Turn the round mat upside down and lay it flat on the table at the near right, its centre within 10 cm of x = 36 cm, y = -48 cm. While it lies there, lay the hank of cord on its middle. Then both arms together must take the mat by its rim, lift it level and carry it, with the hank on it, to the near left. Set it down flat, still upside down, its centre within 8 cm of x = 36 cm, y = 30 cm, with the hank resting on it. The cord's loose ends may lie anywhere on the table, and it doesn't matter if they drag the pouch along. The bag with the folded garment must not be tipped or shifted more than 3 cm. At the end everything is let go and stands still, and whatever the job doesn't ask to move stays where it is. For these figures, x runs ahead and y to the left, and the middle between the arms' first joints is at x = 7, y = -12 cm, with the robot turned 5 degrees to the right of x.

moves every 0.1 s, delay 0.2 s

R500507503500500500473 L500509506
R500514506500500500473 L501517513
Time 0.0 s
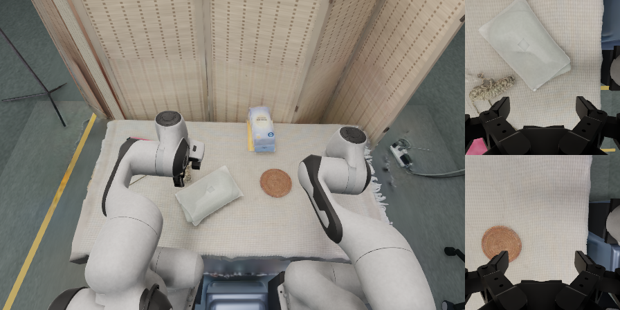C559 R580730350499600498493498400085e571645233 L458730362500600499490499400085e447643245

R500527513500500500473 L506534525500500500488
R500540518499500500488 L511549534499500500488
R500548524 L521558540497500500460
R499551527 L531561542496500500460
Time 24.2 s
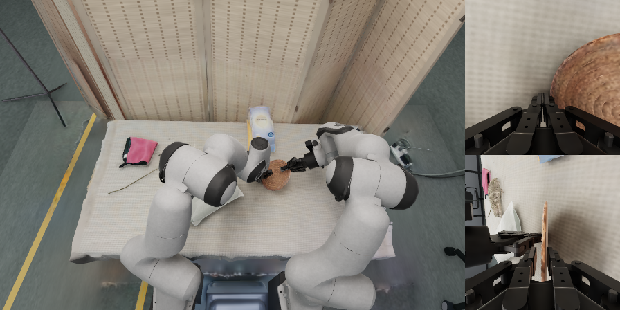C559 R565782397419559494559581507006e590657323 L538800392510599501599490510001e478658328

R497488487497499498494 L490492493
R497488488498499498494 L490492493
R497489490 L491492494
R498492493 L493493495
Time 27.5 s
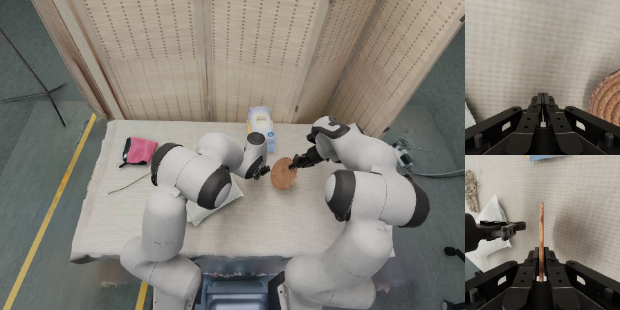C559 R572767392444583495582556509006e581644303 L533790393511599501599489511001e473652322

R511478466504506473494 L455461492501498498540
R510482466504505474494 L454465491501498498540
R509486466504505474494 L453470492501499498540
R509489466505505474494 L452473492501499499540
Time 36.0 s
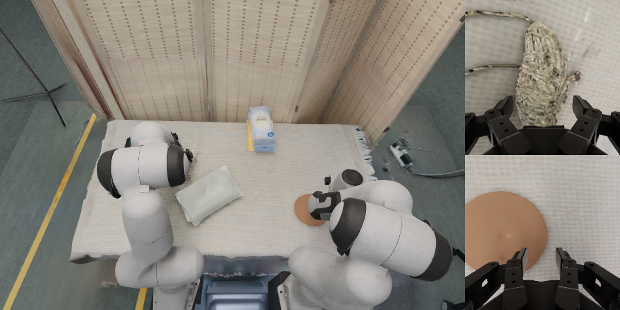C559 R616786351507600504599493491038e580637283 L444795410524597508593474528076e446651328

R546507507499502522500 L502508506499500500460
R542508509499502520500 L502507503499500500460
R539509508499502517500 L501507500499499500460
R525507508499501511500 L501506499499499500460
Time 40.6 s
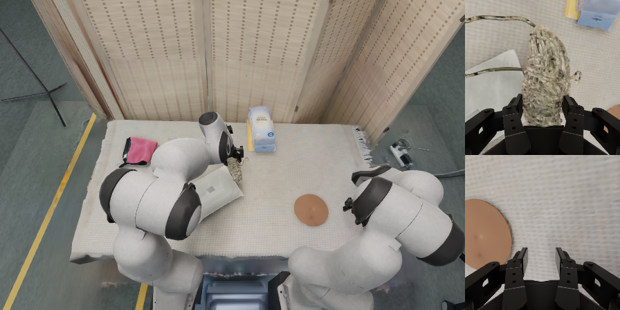C559 R636789351474597503596526487037e594642294 L511762393528596502595472513048e458639299

L567494477501502503490
L569500480502502503490
L570507481501502503490
L571512482501502503490
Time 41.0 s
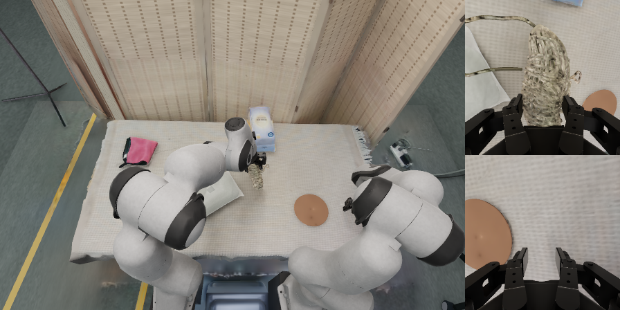C559 R636789351474597503596526487037e594642294 L533759384528596501596472509048e462639299

L571517482501502502490
L571519482501502502490
L571522481
L570524480501502502490
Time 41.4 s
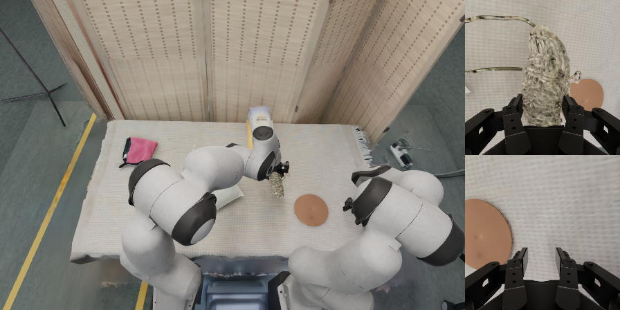C559 R636789351474597503596526487037e594642294 L556763376527596500596473504048e470643304

L569528479501502501490
L567531478501502501490
L563537476501502501490
L559541475501502501490
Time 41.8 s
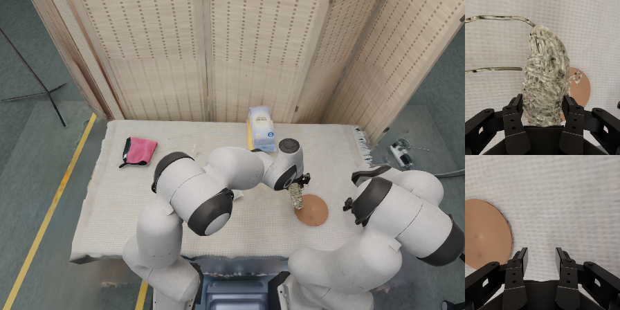C559 R636789351474597503596526487037e594642294 L577771366527596498596473501048e480649311

L548541478502502501490
L539539481502501501490
L526531488503500501490
L517523493503500501490
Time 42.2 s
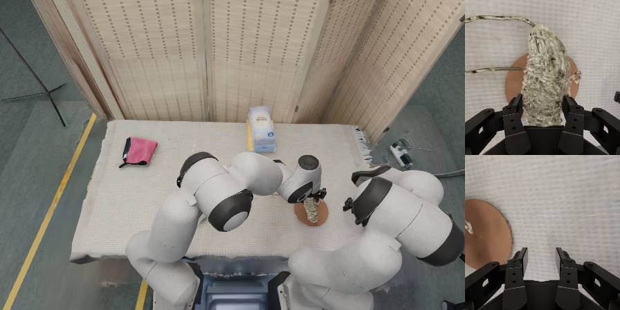C559 R636789351474597503596526487037e594642294 L594784356527596496596473497048e491658316

L509510501503499501490
L503500505503499501490
L500494508503498501490
L499491508504498501490
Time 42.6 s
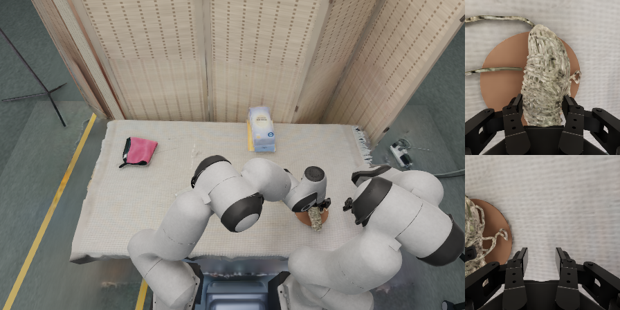C559 R636789351474597503596526487037e594642294 L598792352526596495596473496048e498663317

L498492507503498501490
L498492505503498501490
L498493504
L498494502
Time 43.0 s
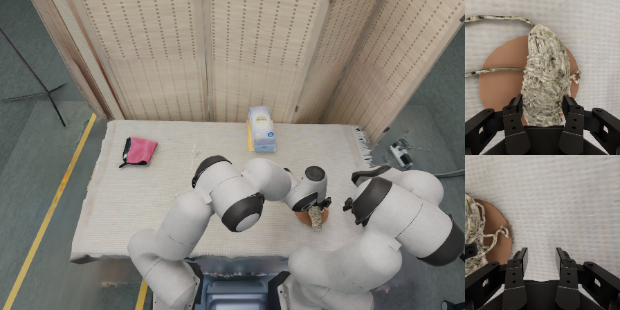C559 R636789351474597503596526487037e594642294 L599792353526596497596474496048e498664317

L497494500
L497495499
L496497499
L496499498
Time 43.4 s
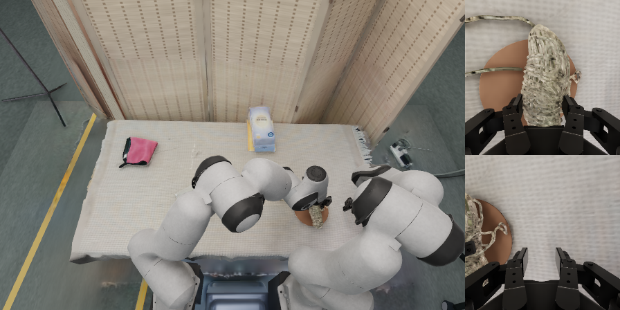C559 R636789351474597503596526487037e594642294 L599791354526597499596474497048e498664317

L495501498
L496501498
L497501499
hold
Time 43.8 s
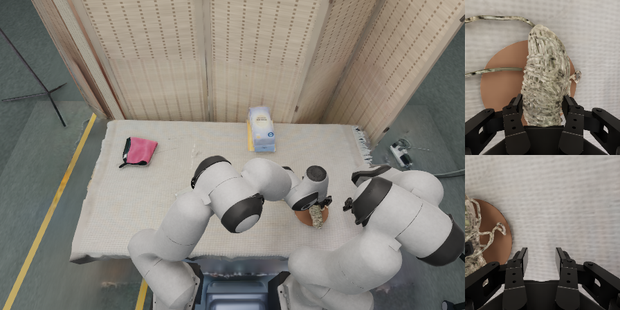C559 R636789351474597503596526487037e594642294 L598790354526597499597474497048e497663317

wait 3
L500505499
L499511498
L499514498
L501516499
